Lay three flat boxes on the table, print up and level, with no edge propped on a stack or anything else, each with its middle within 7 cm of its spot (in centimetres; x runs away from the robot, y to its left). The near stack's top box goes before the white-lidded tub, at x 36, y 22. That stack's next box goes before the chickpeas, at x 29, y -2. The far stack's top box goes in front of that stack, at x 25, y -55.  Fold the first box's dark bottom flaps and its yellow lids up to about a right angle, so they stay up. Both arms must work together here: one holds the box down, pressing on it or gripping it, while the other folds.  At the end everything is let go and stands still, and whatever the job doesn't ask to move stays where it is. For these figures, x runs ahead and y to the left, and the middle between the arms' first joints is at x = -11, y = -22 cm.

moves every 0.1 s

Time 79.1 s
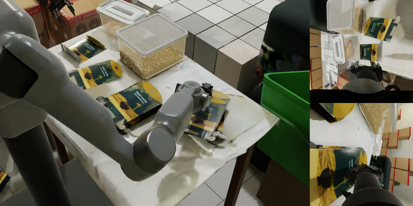C545 R567746503537564567526423559000e502670371 L411715594524593528435537434059e315619543

R494489483500500500514
R490489474500500500506e501484471
R486490461500500500506e500478460
R483488455
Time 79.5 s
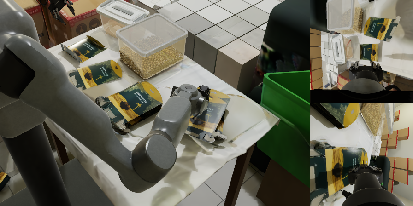C545 R562741492537564568527423558005e502664360 L411715594524593528435537434059e315619543

R482491450498499500505
R483491449498498501505
R486492448496494502508
R487495447493491503505
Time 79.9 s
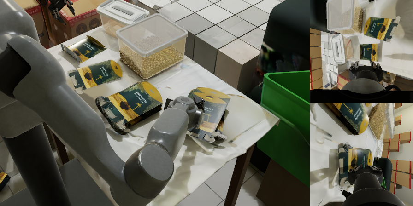C545 R554739474530568568525426563012e500651343 L411715594524593528435537434059e315619543

R491495446493490502507
R491496447493490502505
R494498453493492502506
R494497461494493502500e499467486
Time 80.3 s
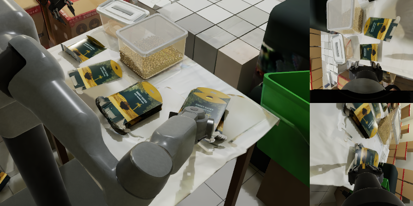C545 R549738455517574565518433572018e499637334 L411715594524593528435537434059e315619543

R495498472496495502500e499476491
R499497480498497501500
R501497491
R502499496
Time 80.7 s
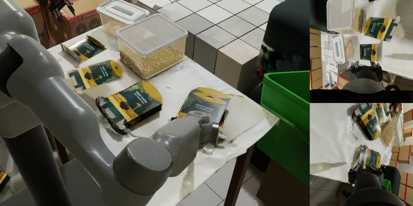C545 R548737449513576563516435575019e498631332 L411715594524593528435537434059e315619543

hold
hold
R497505499507501500500
R494511499514502500500
R489521492514503501500
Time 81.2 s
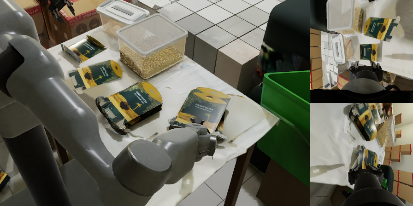C545 R547738450515566573517425564019e497632331 L411715594524593528435537434059e315619543

R488522492514503502500
R488521494515503502500
R489521494515503501500
R491521498514502500505
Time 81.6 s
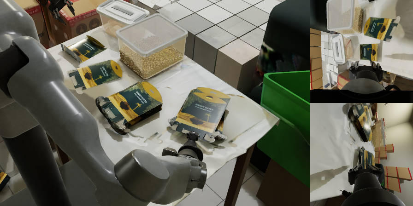C545 R544744449518548586519412544020e496639332 L411715594524593528435537434059e315619543

R493520503513502500505
R498514509509502499500
R501510513506500499500
R505503514504500499500
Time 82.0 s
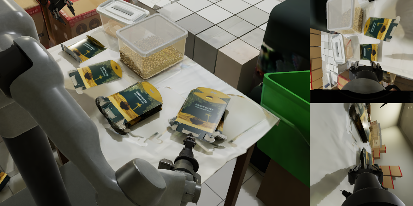C545 R543749452519537591518408534024e495649335 L411715594524593528435537434059e315619543

R507501512
R506498512
R507498512
R506497508500500499484
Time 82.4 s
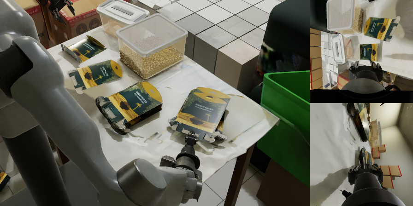C545 R545750456520536591518407533024e495652337 L411715594524593528435537434059e315619543

R503496504500500500484
R502495502500500500480
R502494502501500500489
R502492501500500499490
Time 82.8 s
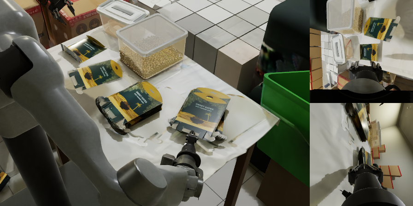C545 R545748457520536591518407533010e495651337 L411715594524593528435537434059e315619543

R501489500500500499490
R501476500500500500491
R501466500
R502460499
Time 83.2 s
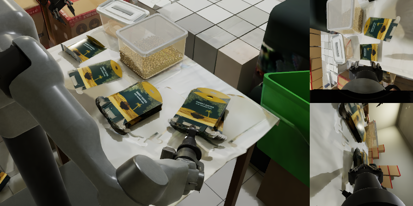C545 R545738457520536591519407532006e496644334 L411715594524593528435537434059e315619543

R501461498500500499494
R501461498500500499495
R500462499e503465492
R501461499
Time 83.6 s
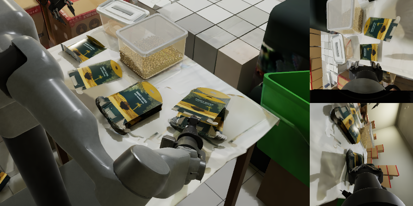C545 R545724457520536591519407532002e496632330 L411715594524593528435537434059e315619543

R502458500
R503473500
R502488500
R501497501
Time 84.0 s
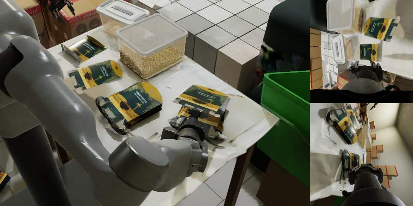C545 R545716457520536591518407533002e496625329 L411715594524593528435537434059e315619543

R500498501
R500498501
R500498501
R501498501
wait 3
R498501498e500498499
R490505490499501500499e499492498
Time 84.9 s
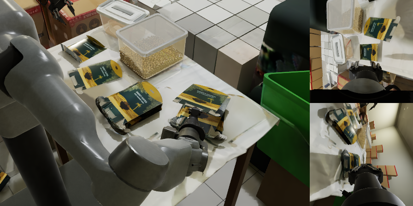C545 R545715456521536591518407532002e496624328 L411715594524593528435537434059e315619543

R480511480498501501499e497485496
R470515469497502502499e496479494
R466515459497504502499e493473493
R460513450497505503499e491470492
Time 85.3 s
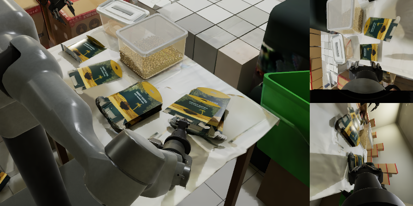C545 R534719444524537589521408533002e494616326 L411715594524593528435537434059e315619543

R457511444497506503499e489468492
R459504443497508502499e487469492
R463498446497509502499e485470492
R466494451498509502499e485473493
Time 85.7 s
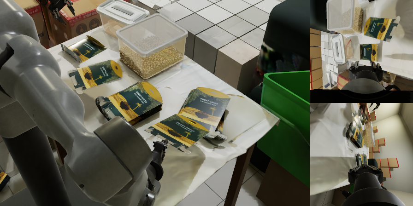C545 R520720424532540586526409533002e490605324 L411715594524593528435537434059e315619543

R472492459498508501499e487477495
R478493469498507501499e489482496
R486494481499504501499e493489498
R494497492e497496499
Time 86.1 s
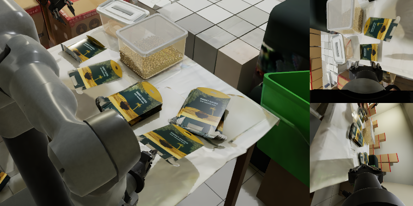C545 R512717411540542581530410532002e486598322 L411715594524593528435537434059e315619543

R498500498
R498501499
R498501499
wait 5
R498513498499500501499
R496525496498500502499
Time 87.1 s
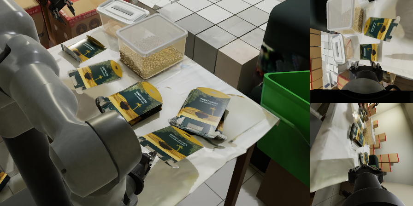C545 R511720410540543581531411533002e487600322 L411715594524593528435537434059e315619543

R494538495497500503499
R493544495496500504499
R492542495497500503514
R492537495498500502505
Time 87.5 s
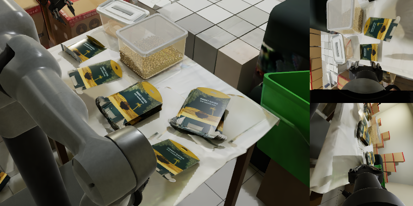C545 R509733408538547579534413536003e492610324 L411715594524593528435537434059e315619543

R492536494497500503506
R493534494496500504500
R495530496495500505510
R496526498495500505508
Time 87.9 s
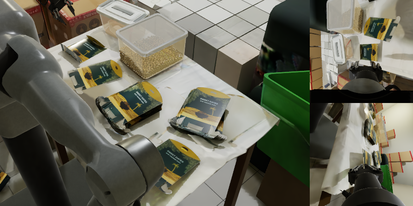C545 R506748405535555576539418541013e495618327 L411715594524593528435537434059e315619543

R500519500496500504509
R502514502497500503505
R504508503498500502505
R503506502498500501500
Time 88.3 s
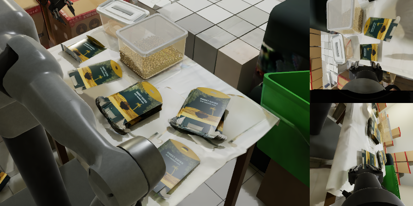C545 R506754405532560573543422545020e496620328 L411715594524593528435537434059e315619543

R503503502
R502500502
R502499501
R502499501
R502500501
R502500501
R502500501
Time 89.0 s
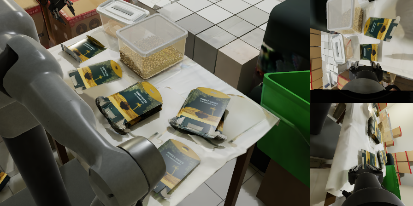C545 R506754405533560573543422546021e496620328 L411715594524593528435537434059e315619543

hold
hold
R497500497
R494500494
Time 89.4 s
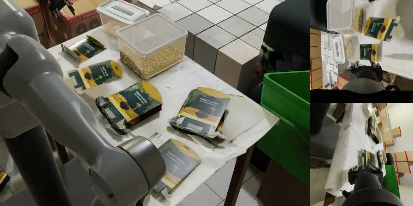C545 R506754405533560573542422545021e495620327 L411715594524593528435537434059e315619543

R490500489
R487500486
R491482486500500501512
R495465488500500501512
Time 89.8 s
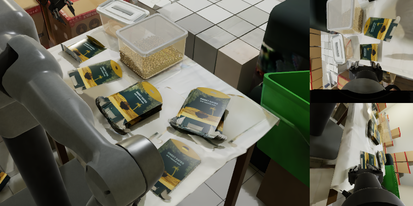C545 R503751402532560573543422545024e495618327 L411715594524593528435537434059e315619543

R502453489499500500522
R507448491499500499516
R508452493500501499519
R507460493500501499512
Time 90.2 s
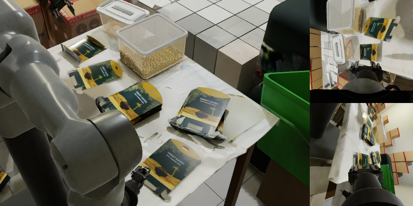C545 R503733399532560573543422545048e486598322 L411715594524593528435537434059e315619543

R505471495500500499511
R504479496499500499506
R501490497
R500496499
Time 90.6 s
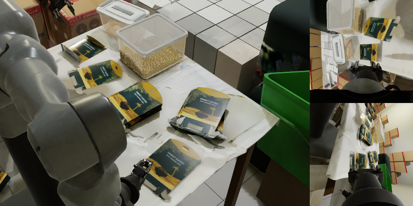C545 R505724398533560573542422546058e481589322 L411715594524593528435537434059e315619543

hold
hold
R498500499
R498500499
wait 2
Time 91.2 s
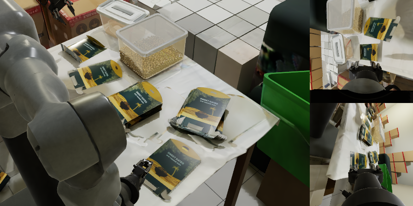C545 R505724398532560573542422546058e481588322 L411715594524593528435536434059e315619543

hold
hold
hold
hold
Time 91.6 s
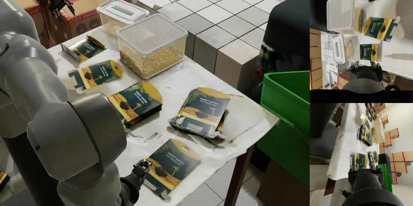C545 R505724398532560573542422546058e481588322 L411715594524593528435536434059e315619543

hold
hold
hold
hold
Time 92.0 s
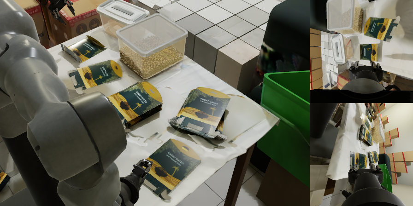C545 R505724398532560573542422546058e481588322 L411715594524593528435536434059e315619543

hold
hold
hold
hold
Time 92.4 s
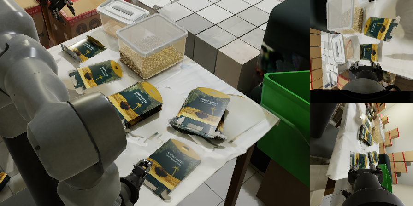C545 R505724398532560573542422546058e481588322 L411715594524593528435536434059e315619543

done
